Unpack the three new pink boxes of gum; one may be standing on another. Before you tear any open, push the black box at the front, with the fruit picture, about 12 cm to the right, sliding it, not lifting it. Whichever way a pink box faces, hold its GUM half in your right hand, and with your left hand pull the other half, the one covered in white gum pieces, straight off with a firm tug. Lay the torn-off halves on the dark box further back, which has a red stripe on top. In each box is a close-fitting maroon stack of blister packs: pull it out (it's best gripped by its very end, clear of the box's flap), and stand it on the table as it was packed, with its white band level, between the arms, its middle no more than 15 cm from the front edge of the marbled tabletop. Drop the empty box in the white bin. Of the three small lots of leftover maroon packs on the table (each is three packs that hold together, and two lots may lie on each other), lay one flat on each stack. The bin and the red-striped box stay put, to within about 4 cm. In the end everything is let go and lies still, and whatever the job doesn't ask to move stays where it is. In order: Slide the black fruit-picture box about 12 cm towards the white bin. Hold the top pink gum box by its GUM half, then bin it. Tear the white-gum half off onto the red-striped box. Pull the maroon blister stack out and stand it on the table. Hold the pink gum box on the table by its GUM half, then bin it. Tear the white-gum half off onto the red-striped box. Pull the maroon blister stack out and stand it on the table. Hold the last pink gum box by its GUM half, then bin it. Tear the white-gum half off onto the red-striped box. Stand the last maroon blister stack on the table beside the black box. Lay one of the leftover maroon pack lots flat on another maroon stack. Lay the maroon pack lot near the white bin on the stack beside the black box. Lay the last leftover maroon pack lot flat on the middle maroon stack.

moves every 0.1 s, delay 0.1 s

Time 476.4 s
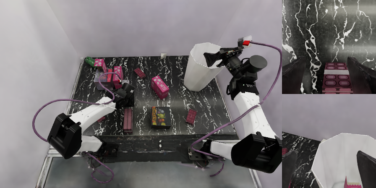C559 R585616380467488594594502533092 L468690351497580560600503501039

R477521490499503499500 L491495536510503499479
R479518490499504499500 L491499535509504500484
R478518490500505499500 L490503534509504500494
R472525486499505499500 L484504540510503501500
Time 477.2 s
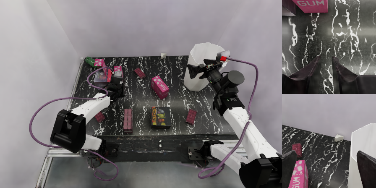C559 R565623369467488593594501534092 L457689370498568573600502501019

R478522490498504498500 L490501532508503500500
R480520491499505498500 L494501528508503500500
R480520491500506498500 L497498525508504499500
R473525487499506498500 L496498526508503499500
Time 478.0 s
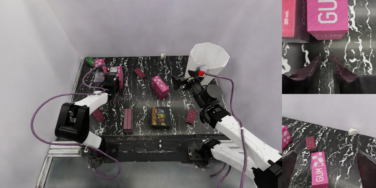C559 R546632359466489593594501534092 L451689381499561580600502500019

R478519489500505498500 L504500507
R481520492500506498500 L504501506
R480523493499507497500 L503501505
R472527488498506497500 L502499505
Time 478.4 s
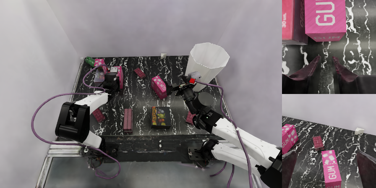C559 R537635354466487593594502534092 L451690382500561580600502499019

R475524490498504496500 L502496504
R478523490499506497500 L501496503
R478523490500506497500 L501496503
R471526485500506497500 L501496503
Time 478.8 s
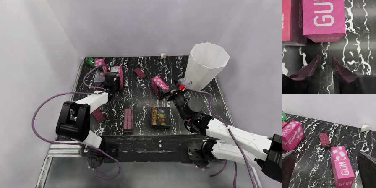C559 R527638349467487594594502533092 L452690382500560580600502499019

R476525488499504496500 L501496502
R478523489499505497500 L500498501
R478520488500505498500
R470523484500505498500
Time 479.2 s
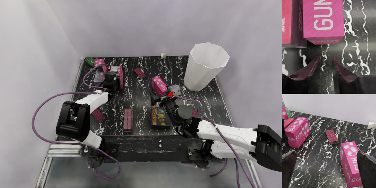C559 R518643344468488594595501533092 L452689383500559580600501499019

R473520486500503497500
R474516487500504498500
R473509487501504500500
R466511483501504500500
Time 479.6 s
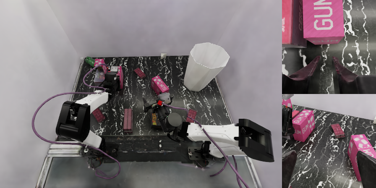C559 R509649339468489594595500532092 L452689383500559580600501499019

R471513485
R474515486501503498500
R477513488501503499500
R475512488501503499500
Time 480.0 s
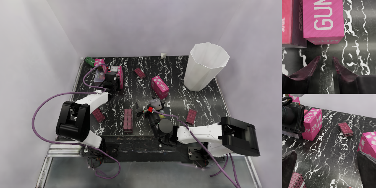C559 R499652334469488594595500531092 L452689383500559580600501499019

R475514487
R482512490500502497500
R486511493500502497500
R487512493500501496500
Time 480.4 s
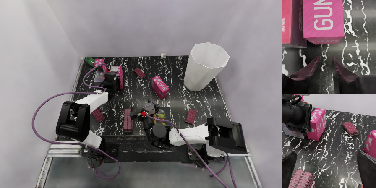C559 R493654330470487594595502531092 L452689383500559580600501499019

R487513493500501496500
R487514493500500495500
R488514494500500495500
R488514494500500495500
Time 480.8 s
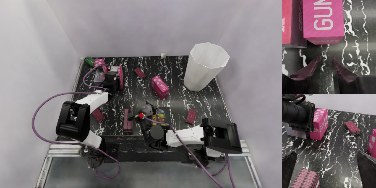C559 R491655329470487595595502530092 L452689383500559580600501499019

R488514494500500495500
R489513495500500495500
R492513496500500494500
R494511498500500495500
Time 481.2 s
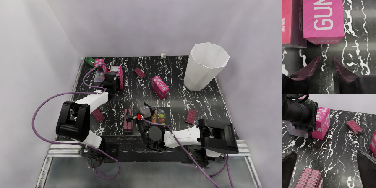C559 R489656328470487595595503530092 L452689383500559580600501499019

R495511498500500495500
R494511498500500495500
R494512498500500494500
R495511498500500494500
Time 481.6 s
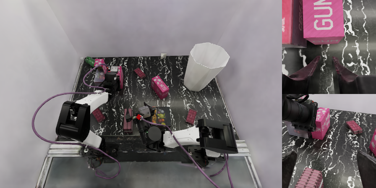C559 R488656328471487595595502530092 L452689383500559580600501499019

R497508498500500496500
R499503499
hold
hold
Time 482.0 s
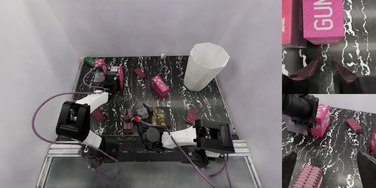C559 R487658327470488595595499530092 L452689383500559580600501499019

hold
hold
hold
hold
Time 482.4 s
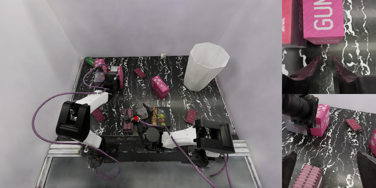C559 R487658327470488595595498530092 L452689383500559580600501499019

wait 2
L500510503
L499519506
L498531511
L497539514
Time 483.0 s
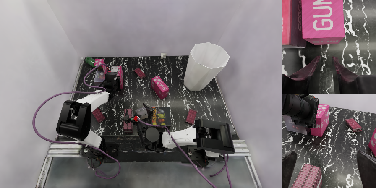C559 R487658327470488595595498530092 L452692384500560580600501499019

L498530522
L500515529504501500500
L501499536506501499500
L502487543508501499500
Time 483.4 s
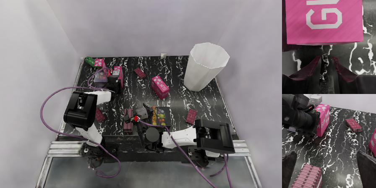C559 R487658327470488595595498530092 L451705386499565576600503499019

L502483545508501499500
L502486542506501499500
L503478526506501499500
L502471510505501499500
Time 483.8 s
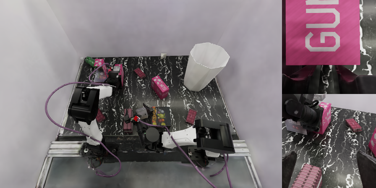C559 R487658327470488595595498530092 L451703397499563578600502499019

L501454500505501499500
L501435498505501499500
L503419503505501499500
L504413509504501499500
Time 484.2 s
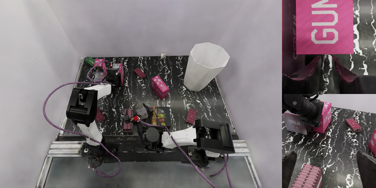C559 R487658327470488595595498530092 L451695396500562578600502499019

L506438520498501500540
L508464529493501500540
L509486533490501500540
L508510534485501501523
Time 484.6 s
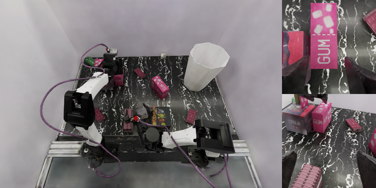C559 R487658327470488595595498530092 L454669408501557582600501499062

L506521531484500501518
L506515533486500500508
L502510532491500500500
L498508529494500499500
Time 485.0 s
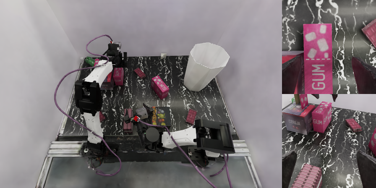C559 R487658327470488595595498530092 L456674421500567574600502497080

L494510522496500499500
L494510518497499499500
L495508516
L497506514500500500500
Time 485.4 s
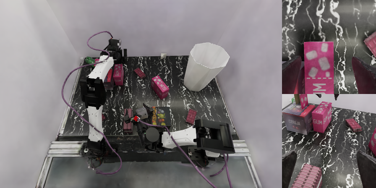C559 R487658327470488595595498530092 L455677428500569572600502499080

L497505512
L496505510502501500500
L495504511
L495503513504501500500
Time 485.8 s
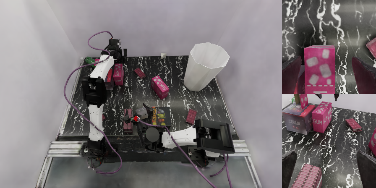C559 R487658327470488595595498530092 L454678429500569572600502499080

L495503515505501500500
L497503514505501500500
L498502512504501499500
L499502509
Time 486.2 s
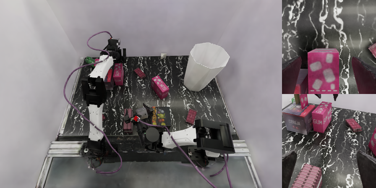C559 R487658327470488595595498530092 L453678431500568574600502498080

L500503507
L500503507
L500504506
L499504505
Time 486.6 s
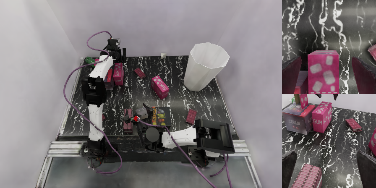C559 R487658327470488595595498530092 L453679432501567574600501498080

L499502504
hold
hold
hold
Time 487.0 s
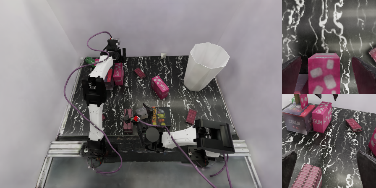C559 R487658327470488595595498530092 L453679433501566575600501498080

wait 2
L498507497500499500500
L496514495
L496527495
L496530496
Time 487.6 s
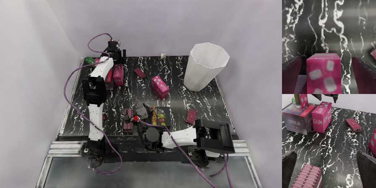C559 R487658327470488595595498530092 L452685432501568574600501498080

L498518501503499500500
L499511504505499500500
L500502505505499500484
L499499503504499500484
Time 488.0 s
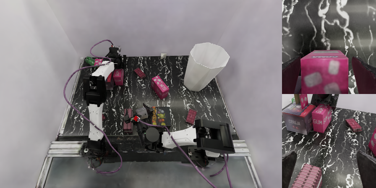C559 R487658327470488595595498530092 L452694431500568573600501498076

L499496501502499500488
L499496500
L499498499
L499497499
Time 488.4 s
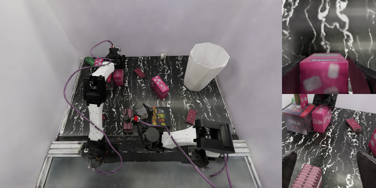C559 R487658327470488595595498530092 L452694432501567575600501498064

L499498499500499500460
L500498499500500500460
L500498498500500500460
L500498498500500500460
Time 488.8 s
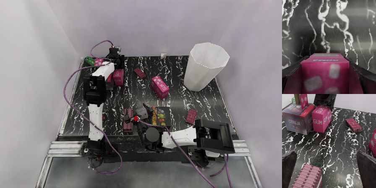C559 R487658327470488595595498530092 L452694432501567575600501498053

L500498498500500500460
L500486497
L500475496
L504468484500497500490
L506461471500495500490
L508456462501494500490
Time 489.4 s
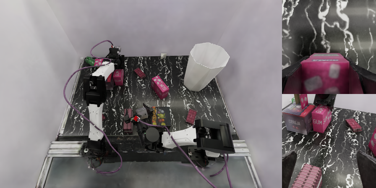C559 R487658327470488595595498530092 L451694430499568573600502499053

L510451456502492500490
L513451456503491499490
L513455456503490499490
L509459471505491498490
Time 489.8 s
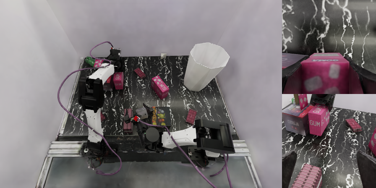C559 R487658327470488595595498530092 L454688415495571570600504504053

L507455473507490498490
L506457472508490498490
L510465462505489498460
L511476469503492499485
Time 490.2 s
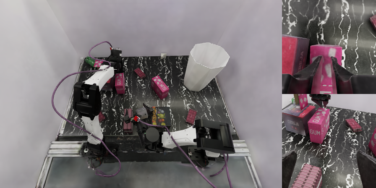C559 R487658327470488595595498530092 L456677406490567573599503511012

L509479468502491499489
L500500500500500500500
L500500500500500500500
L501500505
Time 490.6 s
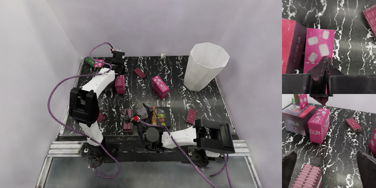C559 R487658327470488595595498530092 L459673401489566575599502513000

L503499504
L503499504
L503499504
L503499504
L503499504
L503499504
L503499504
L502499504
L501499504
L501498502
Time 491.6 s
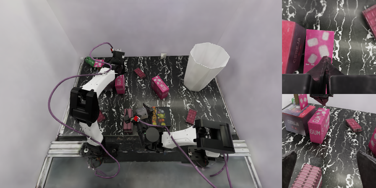C559 R487658327470488595595498530092 L459674402489566575599501513000

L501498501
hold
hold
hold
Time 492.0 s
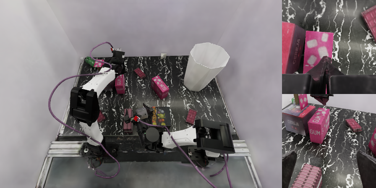C559 R487658327470488595595498530092 L459673402489565575599501513000

hold
hold
R495503509499501500490 L500493504500500500540
R490506518498502499490 L500487509500500500540
R483510530496504499492 L500480514500500500540
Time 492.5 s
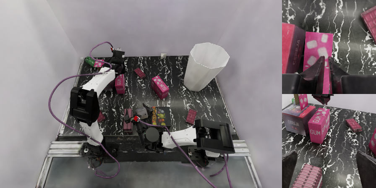C559 R486658328471488595596500530083 L460671404490564576599501513038

R480516539495505497500 L499479514498500501540
R481519539494504495500 L498485509495500501540
R481522538494503494500 L496488507494500502536
R480522537493503494500 L494492505493500502515
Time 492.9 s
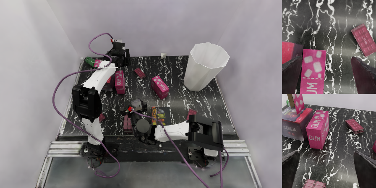C559 R481660338476491597597501524083 L462661411491561579599499512081

R478522539493503495500 L493492505493500502508
R479523541493504495500 L494494503493499502500
R480525541493504495500 L494498500493499502500
R481525541492504495500 L494501498493499502500
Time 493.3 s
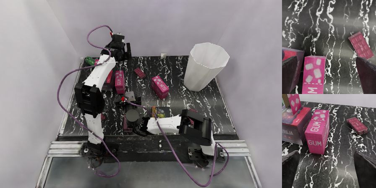C559 R473664352481497598598501519083 L462654416491561579599499512092

R481525541492504495500 L494505495493500502500
R482524541492505495500 L494508494493500501500
R483524541492505495500 L494510492494499501500
R484525540492505495500 L494509493495499501500
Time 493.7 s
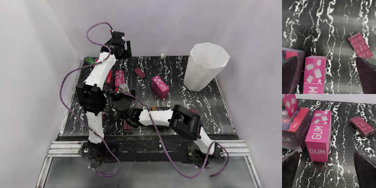C559 R466668364486502599599502514083 L462654416491563577599500512092

R486525538492505495500 L495509494496499501500
R489524535492505495500 L495508495496499501500
R495521524493503495500 L495508495496499501500
R498519520494503495500 L496507496497499501500
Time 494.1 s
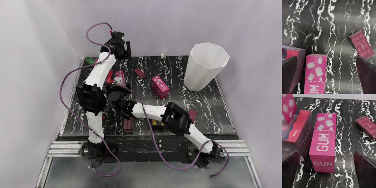C559 R460672375490507599599502510083 L461654415490564576599501512092

R499517517494503495500 L498505498
R496514518495503496500 L499503499
R499514518496503496500 L500503500
R502515516496503496500 L500503500
